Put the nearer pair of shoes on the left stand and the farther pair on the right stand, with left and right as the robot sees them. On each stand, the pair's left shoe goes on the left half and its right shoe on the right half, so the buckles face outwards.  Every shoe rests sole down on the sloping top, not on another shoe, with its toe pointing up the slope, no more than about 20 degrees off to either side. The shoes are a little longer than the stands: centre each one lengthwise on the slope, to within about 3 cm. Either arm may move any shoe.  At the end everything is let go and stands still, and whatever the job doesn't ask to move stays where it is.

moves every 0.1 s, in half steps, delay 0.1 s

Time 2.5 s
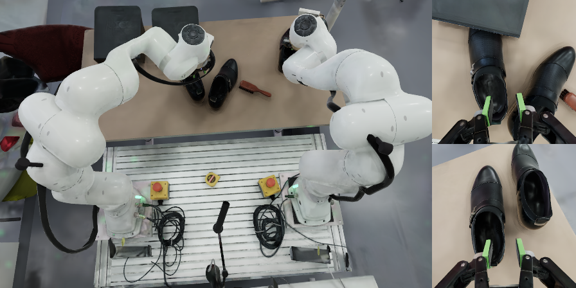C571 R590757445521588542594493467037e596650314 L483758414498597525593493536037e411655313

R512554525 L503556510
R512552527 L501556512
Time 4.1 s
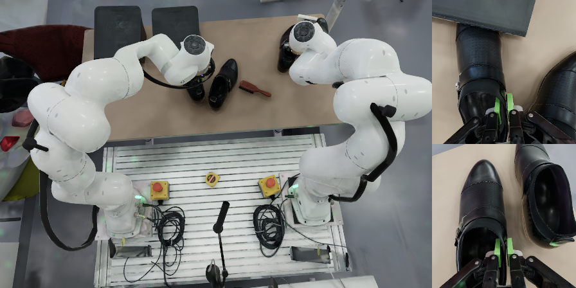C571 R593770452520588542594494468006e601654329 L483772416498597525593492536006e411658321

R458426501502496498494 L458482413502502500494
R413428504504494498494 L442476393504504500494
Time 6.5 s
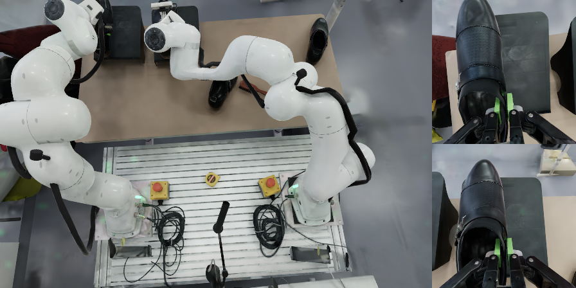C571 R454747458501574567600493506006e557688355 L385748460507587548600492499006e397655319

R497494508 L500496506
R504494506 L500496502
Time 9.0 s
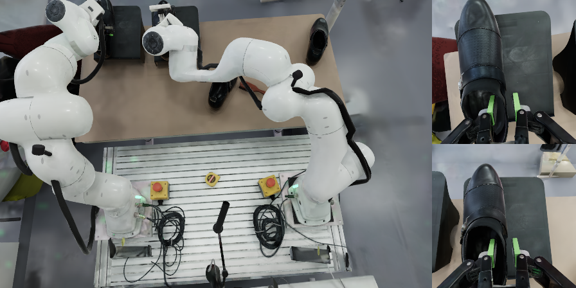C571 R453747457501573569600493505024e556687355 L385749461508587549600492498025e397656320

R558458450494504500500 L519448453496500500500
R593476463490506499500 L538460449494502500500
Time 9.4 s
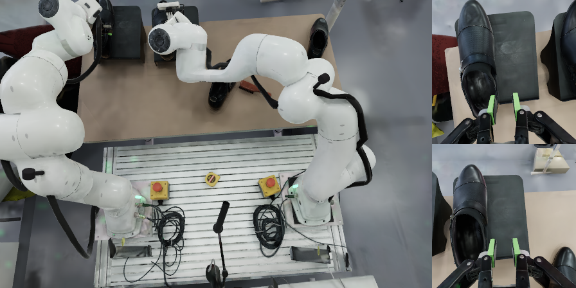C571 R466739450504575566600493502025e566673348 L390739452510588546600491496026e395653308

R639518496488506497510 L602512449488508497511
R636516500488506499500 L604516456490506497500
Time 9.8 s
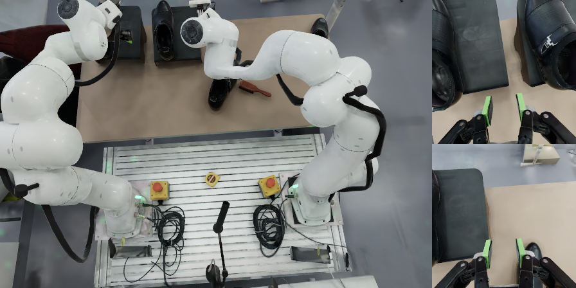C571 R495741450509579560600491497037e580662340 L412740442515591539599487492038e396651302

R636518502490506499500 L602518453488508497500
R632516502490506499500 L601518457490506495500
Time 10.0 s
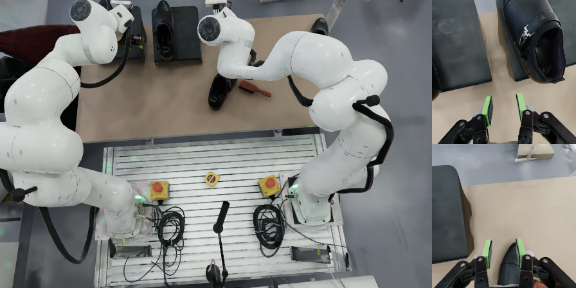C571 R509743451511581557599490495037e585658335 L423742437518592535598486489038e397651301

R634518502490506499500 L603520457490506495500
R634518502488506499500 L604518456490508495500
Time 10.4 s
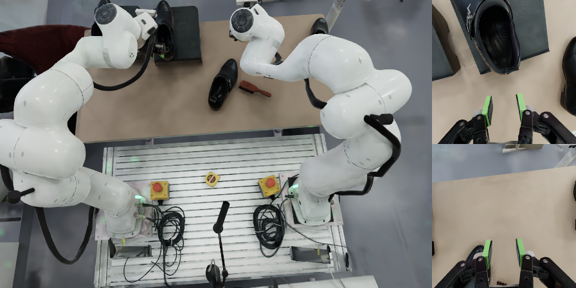C571 R538746452515585551599488490037e591654326 L444745428522594527597481484038e399651300

R632516502490506499500 L605520460488506497500
R634516502490506499500 L607518460490508497500
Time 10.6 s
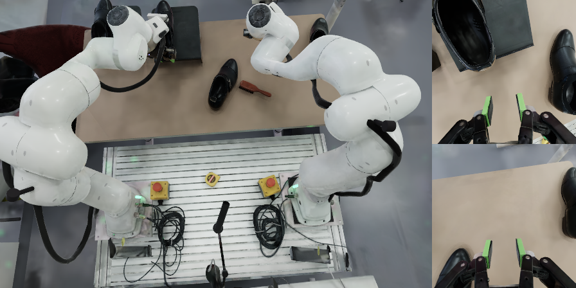C571 R552747453517587547598487488037e593653324 L455747423524594522596479483038e400651301

R632516504490506499500 L605518460490508495500
R634514506492506499500 L603520459488506495500
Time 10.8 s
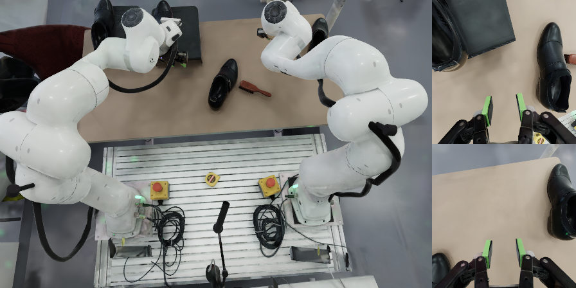C571 R567748453519588543598486486037e595652322 L467748418526595518595477480038e403652303

R632516506490506499500 L603520457488506495500
R632516506490506501500 L607518460488508495500
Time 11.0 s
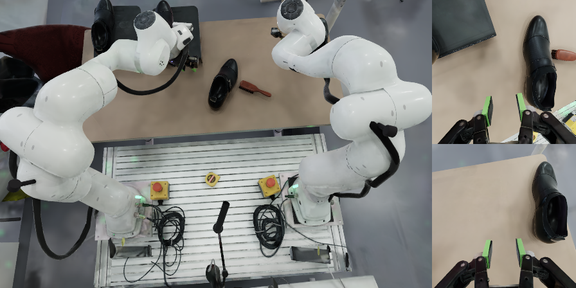C571 R581750454521589540597485484037e597652321 L477750414528595513594475479038e405652305

R632514506490506501500 L603518459490508495500
R632516506490506499500 L601518461490506495500
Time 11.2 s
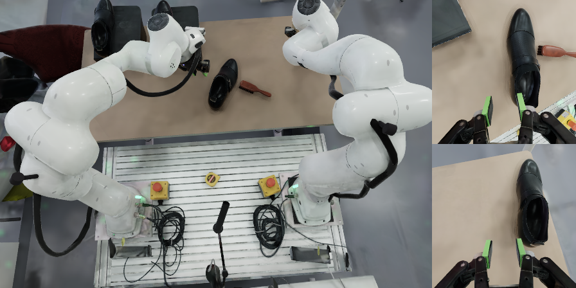C571 R595751454522591536597484482037e599652322 L488752409530595509593472477038e408653308

R616516507492506499500 L585516468490504497500
R600514507492506499500 L570514473492504497500
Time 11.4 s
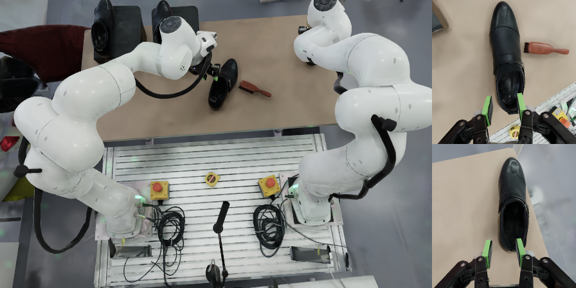C571 R609752455523592533596483480037e601652323 L499753405532595505592470475038e411654310

R562508507494502500500 L543508487494504500500
R540504503 L531506490
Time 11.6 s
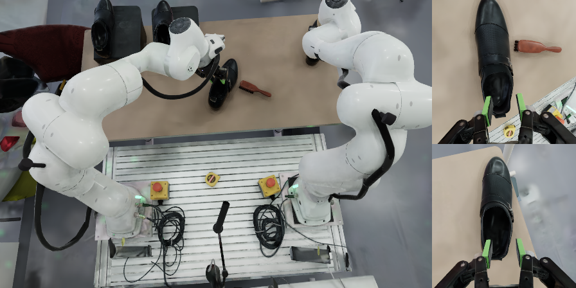C571 R619753455524592530596482479037e602652325 L505754402533594502592469475038e413655313

R512504501 L510504497
R504504498 L504504498
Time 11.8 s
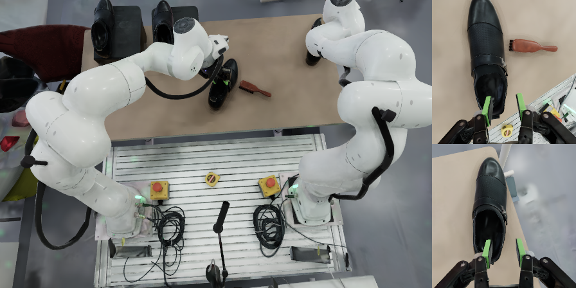C571 R622754456524592530596481479037e603653326 L507755402533594501591468474038e414655314

hold
hold
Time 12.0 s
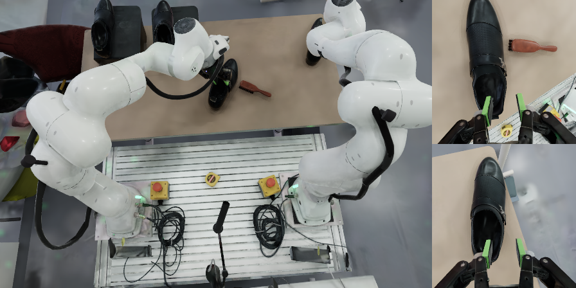C571 R622754456524592529596481479037e603653326 L507755401533594501591468474038e414655314

hold
hold
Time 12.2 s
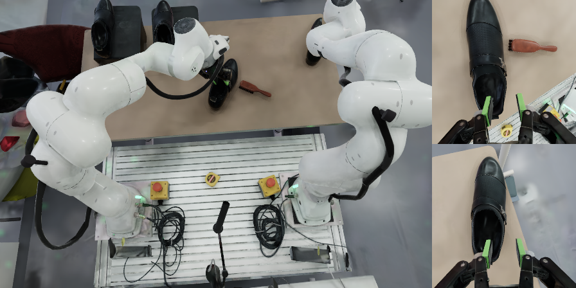C571 R622754456524592529596482479037e603653326 L507755401533594501591468474038e414655314

hold
hold
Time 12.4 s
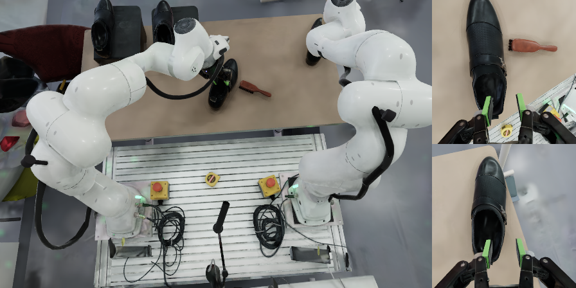C571 R622754456524592529596482479037e603653326 L507755401533595501591469474038e414655314

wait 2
R504512504 L502512498
R505522508 L506522496
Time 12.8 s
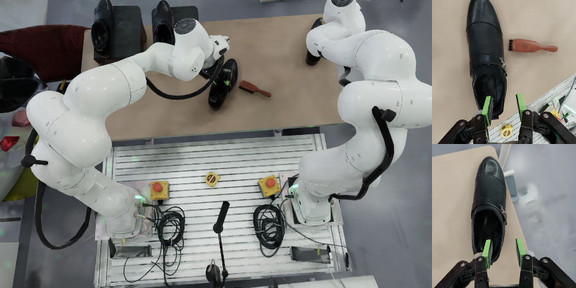C571 R622754456524593529596482479037e603653326 L507755401533595501591469475038e414656314

R511544515 L514544495
R517552519 L520554495
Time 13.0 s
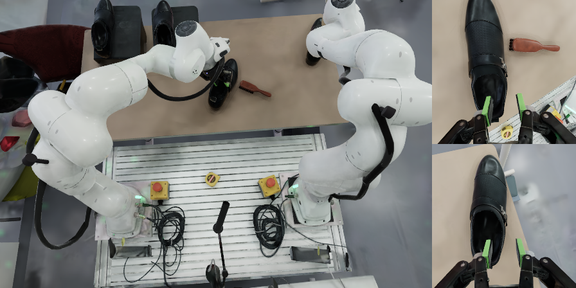C571 R622757457524593529596482479037e604653328 L508758401532595501592469474038e415656315

R517552519 L520556497
R515544517 L518546501
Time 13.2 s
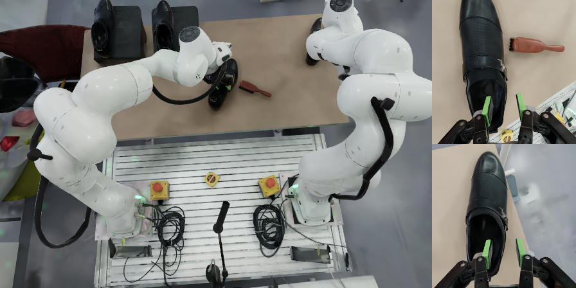C571 R624763458524593529596482479037e605655332 L510764400532595501592469474038e417657317

R509528513500502496492 L512530501500502498492
R507520511498502494492 L510522501500502498492
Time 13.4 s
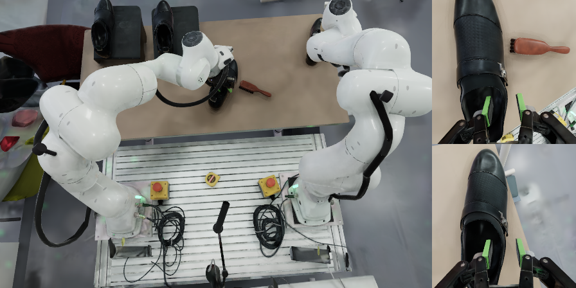C571 R625768460524593529596482479036e605656336 L512769400532595501592469474037e419658319

R506508506497502486473 L506510500498500496472
R504502502495500480479 L504502500498500496479
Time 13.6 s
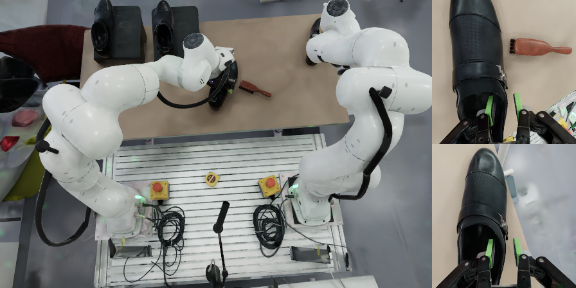C571 R626770461526592529595479479027e605657338 L512771401533594501591469474028e420659320

R502498500495500480474 L502498498498500496473
R502498500497502484483 L500498498498500496482
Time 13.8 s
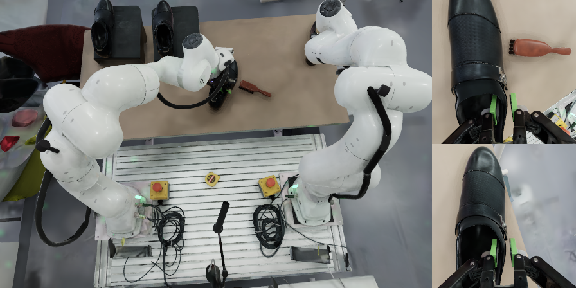C571 R626770461533590527594472480012e605658339 L513771401534594501591467474013e420659321

R506498502499502492492 L500500498500500496492
R500500502500500496494 L498500500500502498493
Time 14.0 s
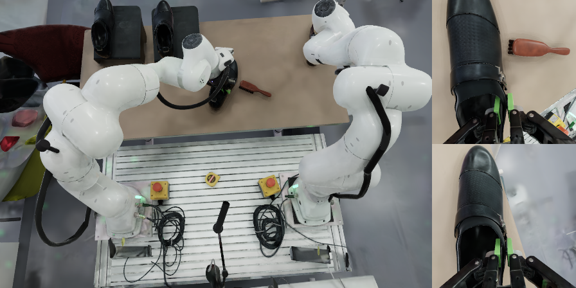C571 R626769460537589526592468480006e604658339 L513771400535594500591466474007e420659321

R502502502500500500494 L498500500500500500493
R502502502500500500494 L498498500498500500493
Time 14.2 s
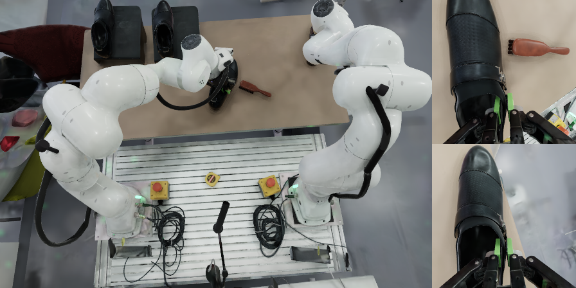C571 R626769461538589526592467480006e604658339 L513771400535594501590466474007e420659320

hold
hold
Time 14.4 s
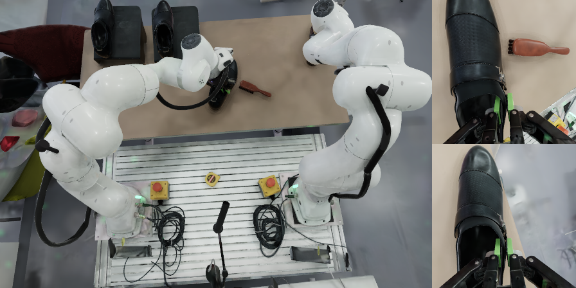C571 R626769461538589526592467480006e604658339 L513771400535594500590466474007e419659321

hold
hold
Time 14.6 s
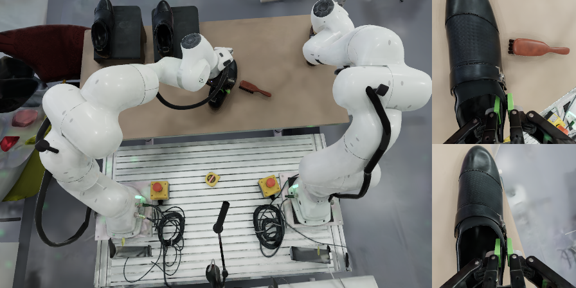C571 R626769461538589526592467480006e604658339 L513771401535594500590466474007e419659321

R500488500 L500486500
R498474500 L500474500
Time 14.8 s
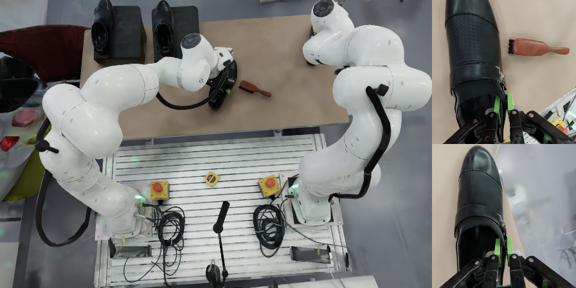C571 R626769461537589526592467480006e604658339 L513771400535594500590466474007e419659320

R470448500502500498494 L487438509502498500494
R440428498504498498494 L477412516
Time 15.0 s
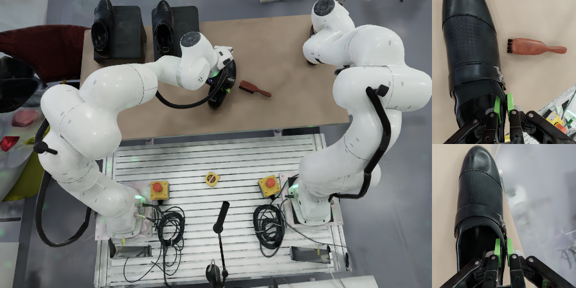C571 R626767461537589526592467480006e604657338 L512768401536593500590466474006e418658319

R392438496504494498494 L450390528504496500494
R374458495504494500494 L435388537504494500494
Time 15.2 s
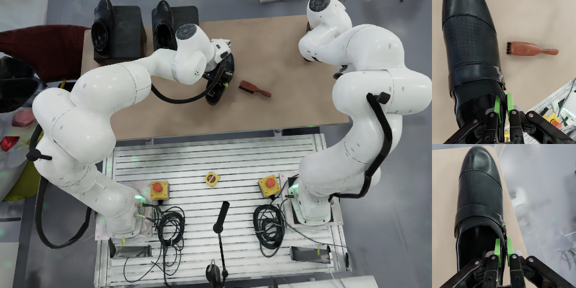C571 R617760461537588529592467481006e602656335 L509758403536593501591466475006e415656315

R364478496506494498494 L420396546506492498494
R368476498508494499494 L420402546506494498494
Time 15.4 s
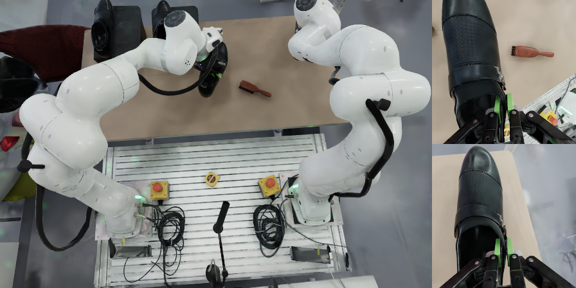C571 R603757461536588531593468483006e599655333 L501746407536593504591466477006e411654311

R372472499508494497494 L414412550508492499494
R370470498508494497494 L408418553508492501494
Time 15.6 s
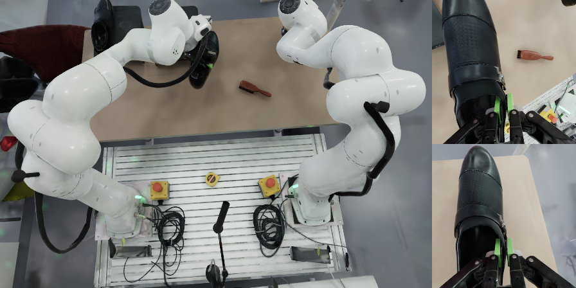C571 R589756460535587534594468485006e597655332 L493737412537593507591466479006e407653307

R370470498508494497494 L402428557508492501494
R368470500508494499494 L399434559506492498494
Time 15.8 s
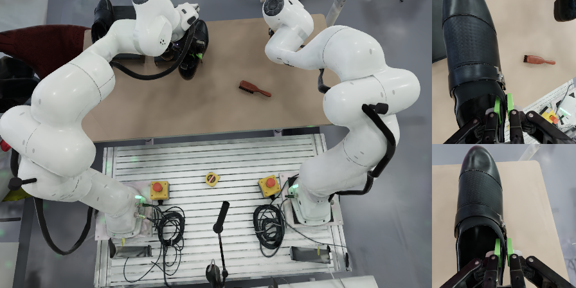C571 R574753460535586538594468487006e594655332 L482729418536593511592466481006e404652305

R372468501508494499494 L397442563508490499494
R369466502508494499494 L395446562508490499494
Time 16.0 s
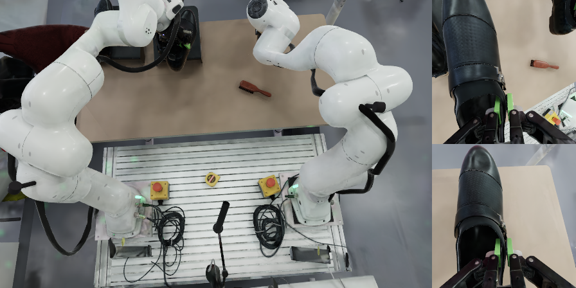C571 R560751460533585541594468489006e591656334 L471722424536592515593466483006e402652304

R368466500508494497494 L391462564508490499494
R369466502508494497494 L387478566508490499494
